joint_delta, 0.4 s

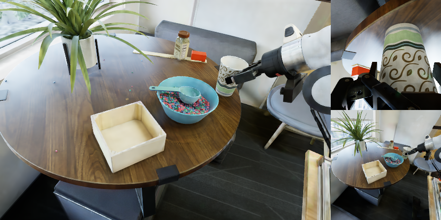R joints 0 -14 -10 -166 12 199 -12, 496 -116 67, 69 -15 -70, 22 98 0, 82. Camera 422 517 419, 32 -67 -67, -85 -51 11

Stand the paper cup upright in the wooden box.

R494501508512507487494499
